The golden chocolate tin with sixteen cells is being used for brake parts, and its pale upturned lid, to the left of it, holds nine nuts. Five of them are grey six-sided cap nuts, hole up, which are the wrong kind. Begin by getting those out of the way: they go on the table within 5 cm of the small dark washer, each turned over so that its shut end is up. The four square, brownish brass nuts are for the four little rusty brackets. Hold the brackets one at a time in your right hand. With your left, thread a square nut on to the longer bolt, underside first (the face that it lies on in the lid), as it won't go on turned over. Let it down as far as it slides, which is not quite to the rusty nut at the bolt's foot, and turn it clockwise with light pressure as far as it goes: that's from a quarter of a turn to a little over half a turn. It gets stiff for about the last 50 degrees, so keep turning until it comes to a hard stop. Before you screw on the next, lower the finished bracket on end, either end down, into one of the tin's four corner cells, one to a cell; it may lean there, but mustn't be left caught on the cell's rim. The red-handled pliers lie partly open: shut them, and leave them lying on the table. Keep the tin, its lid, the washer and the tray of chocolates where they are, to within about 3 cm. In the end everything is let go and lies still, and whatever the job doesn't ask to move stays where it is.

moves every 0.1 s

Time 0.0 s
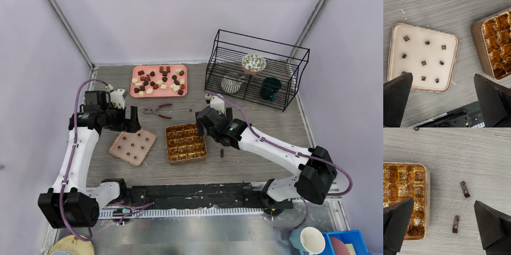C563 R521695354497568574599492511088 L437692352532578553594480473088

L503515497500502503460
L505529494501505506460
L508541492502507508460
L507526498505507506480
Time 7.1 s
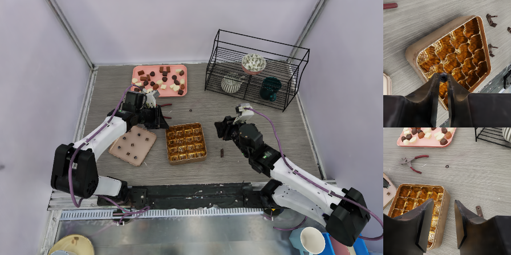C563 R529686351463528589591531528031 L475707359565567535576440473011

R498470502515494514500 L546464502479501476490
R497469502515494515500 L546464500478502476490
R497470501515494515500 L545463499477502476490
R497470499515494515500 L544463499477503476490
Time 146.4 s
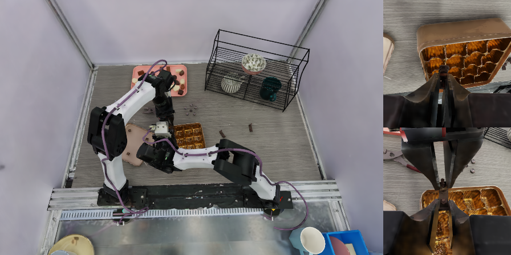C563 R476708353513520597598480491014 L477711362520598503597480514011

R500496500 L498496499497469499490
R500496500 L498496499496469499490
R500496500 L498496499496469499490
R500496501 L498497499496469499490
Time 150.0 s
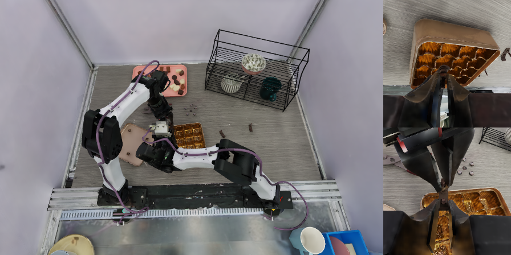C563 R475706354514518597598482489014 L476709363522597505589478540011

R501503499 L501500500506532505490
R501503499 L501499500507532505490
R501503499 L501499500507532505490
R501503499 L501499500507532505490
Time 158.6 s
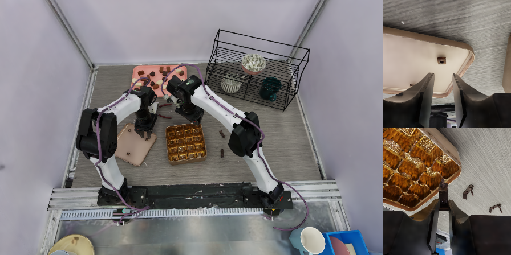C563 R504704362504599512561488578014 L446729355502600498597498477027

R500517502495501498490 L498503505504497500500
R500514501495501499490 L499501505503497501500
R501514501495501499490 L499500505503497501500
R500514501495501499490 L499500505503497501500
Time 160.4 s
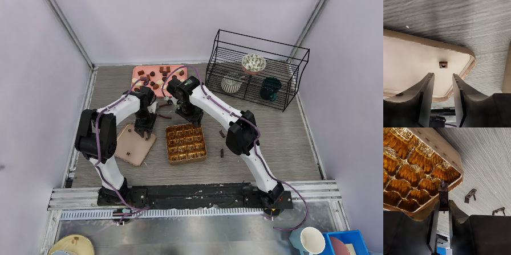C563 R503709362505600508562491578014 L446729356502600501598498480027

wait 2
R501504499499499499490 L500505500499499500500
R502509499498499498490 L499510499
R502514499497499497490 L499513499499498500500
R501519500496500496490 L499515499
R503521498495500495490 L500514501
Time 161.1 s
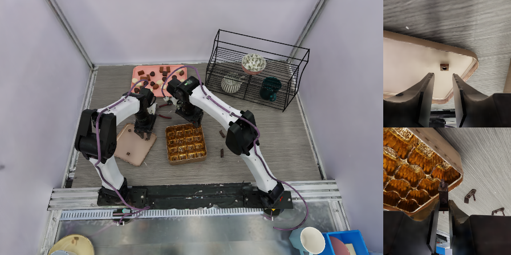C563 R503710362505600507562491578014 L445731356502600501598498481027

R505522497495500494490 L501514502
R504521497495500495490 L501512501
R503520498496500496490 L501511500
R502522499496500496490 L500510499497499501500
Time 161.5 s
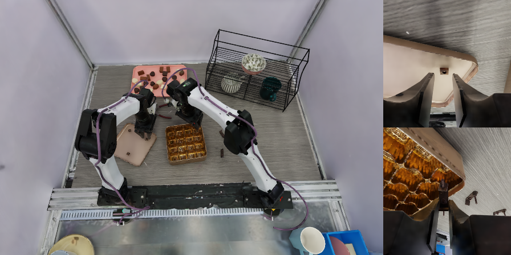C563 R504713362508600505561491579014 L446732356502600503598498481027

R502524499496500495490 L500510498497499501500
R501524500496500495490 L500509498497499501500
R501522500497501496490 L500509498497499501500
R499519501497501496490 L500508498
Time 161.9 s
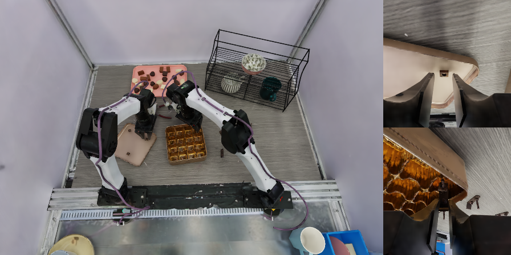C563 R504718362511599501561492579014 L446734356502600501598498482027

R499517501498501497490 L500505499
R499515501498501497490
R500513499498501497490
R500511499
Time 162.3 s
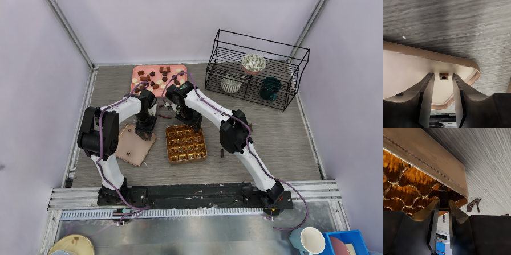C563 R504720362512599501561492579014 L446735356501600500598499482027

R500509500
R501508499
R501507499
R501507499
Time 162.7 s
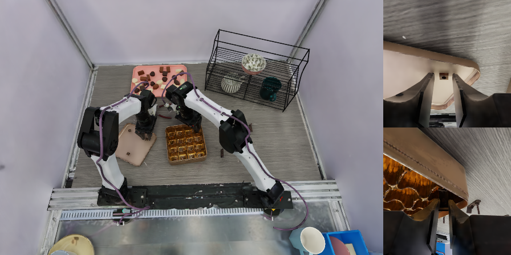C563 R504721362512599500561492579014 L446735356501600500598499482027

R501505499
R501502500
hold
hold
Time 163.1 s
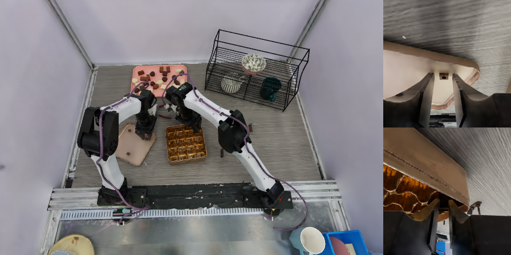C563 R504722362514599499561493579014 L446735356501600500598499482027

hold
hold
R501499500501500500514 L501499500501500500472
R501499501501500500512 L500499500501500500472
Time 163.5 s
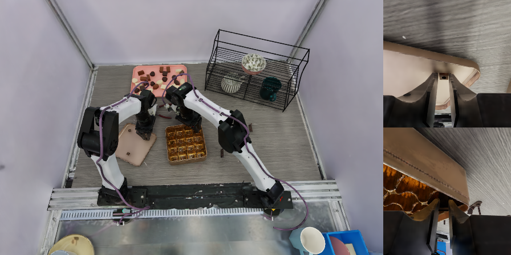C563 R504722362514599499561492578019 L446735356501600500598499482014

R501499500501499500511 L500499500500500500483
L500499500500499500489
L500499500500500500489
L500499500500500500489
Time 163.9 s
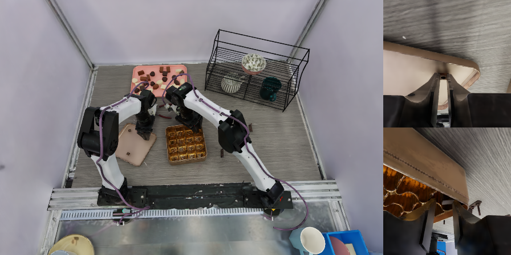C563 R504722362514599499561492578025 L446735356501600500598499483011

hold
hold
R498493502
R498487502501500502500
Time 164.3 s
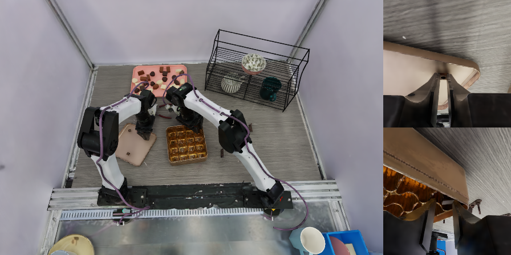C563 R505722362515599499561491579025 L446735356501600500598499483011

R498481502503500504500 L501486505505500498490
R497476502504500505500 L503474510510500497490
R497471501504500505500 L505470511510500496490
R497470501504500505500 L507472510508500497490
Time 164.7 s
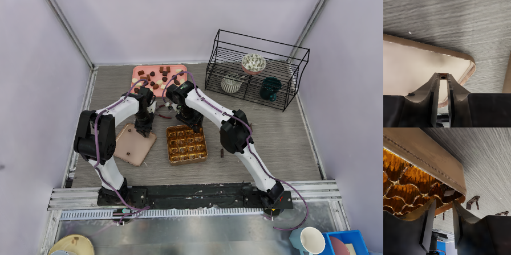C563 R504718362512599502562491578025 L446730358503600507598498482011

R498463500506500507500 L507480507503499498490
R499454500509500509500 L508485506
R499448499511501511500 L507487506499499498490
R502451497514503512500 L509486505
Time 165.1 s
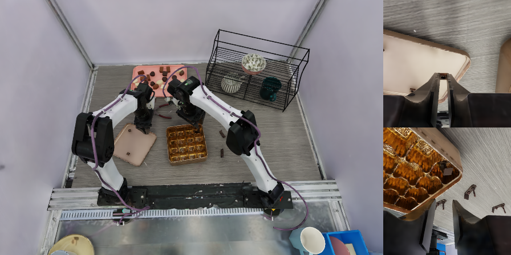C563 R505706361506599509562490578025 L447725360504599510599497484011

R502462496516505513500 L510486504498499497490
R505482492517509512500 L513485505498499497490
R503493493520511513500 L515485505497499496490
R501500494523513514500 L517485504497500496490
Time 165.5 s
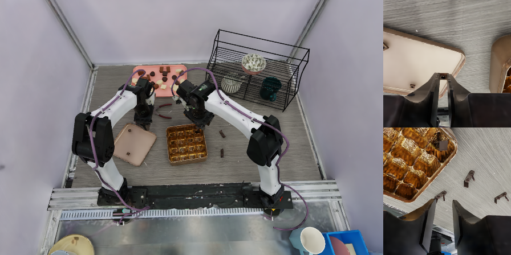C563 R513700355500598521568484571025 L448720363505599511599496486011

R497501495525514516500 L518486503496500495490
R495500497527516518500 L518485502495500495490
R495500499528517519500 L519484503495500495490
R496500500529517519500 L519483503495500495490
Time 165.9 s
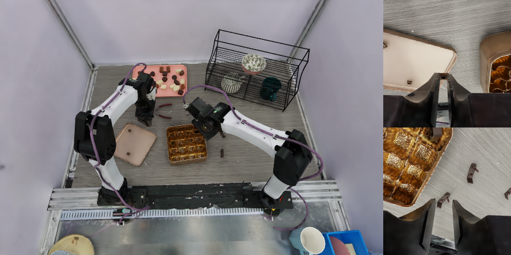C563 R519703347495591541578478558025 L452715365508599510599493487012

R496500500529517518500 L520483502495500495490
R497500500529518518500 L520482501495500495490
R498499499528518519500 L520482502495500495490
R500499499528519519500 L520482502495499495490
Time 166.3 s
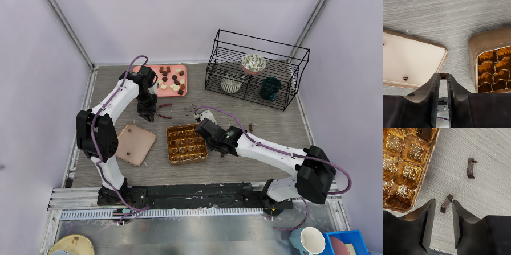C563 R523707341492578562587475542025 L455709368511599510599490488012

R501498498528519519500 L521482502495499495490
R502498498528519519500 L521482501495499495490
R504498496528520519500 L521482501495500495490
R506499495528520519500 L520482501494500495490
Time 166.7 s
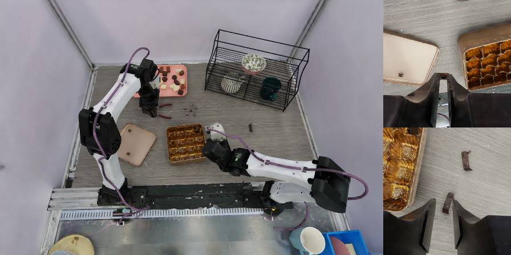C563 R528711335493562578594478525025 L459702370514599509599487490012

R507499494528521519500 L520482501494500495490
R509501494528521520500 L520483501494500495490
R510501494527521519500 L519484499494500495490
R507498498522517516500 L516489496495500496490
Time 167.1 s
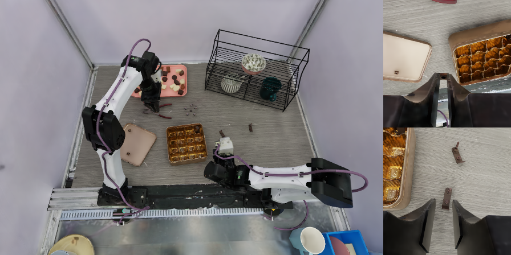C563 R532716329499543590599486508025 L463697373516598509598484491012

R505500500518515514500 L512495494495500497490
R505502501516512512500 L510500493495501498490
R504505499514510510500 L509501495496501498490
R503504499511507507500 L510501497497501497490
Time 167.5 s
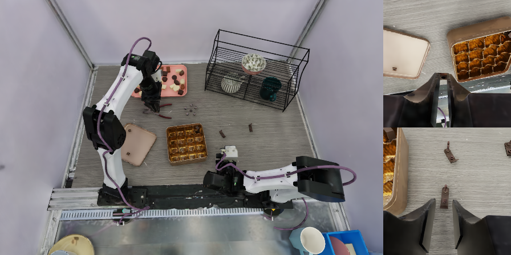C563 R533718328504532595600494497025 L463696372517598506598484492012

R500502501509505506500 L510501498498501497490
R501503502507504503500 L509501499498502497490
R501505502505503501500 L506500500
R499507501505502501500 L503500500
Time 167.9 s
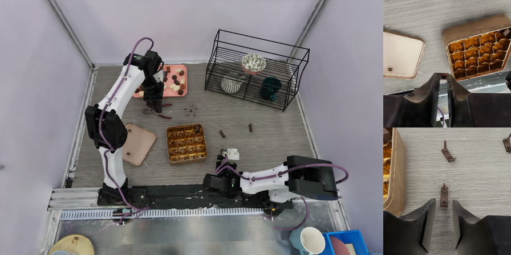C563 R534720328507529595600498494025 L466696372519598504598481492012

R498506501505501501500
R498506501505501501500
R498503501504501501500
R497500501504501501500
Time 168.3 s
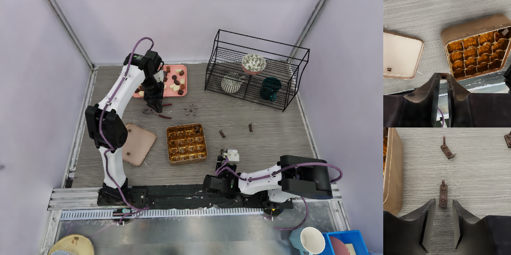C563 R534723328507529595600499493025 L466696372520598504598481492012

R497498501504501500500
R498498501504501499500
R498498501504501499500
R498497501504500499500
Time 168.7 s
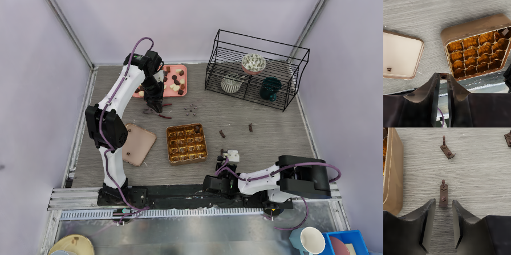C563 R534723328507528596600499493025 L466696372520598504598481492012

R497497501503500499500
R497496501
R498497501
R497498500
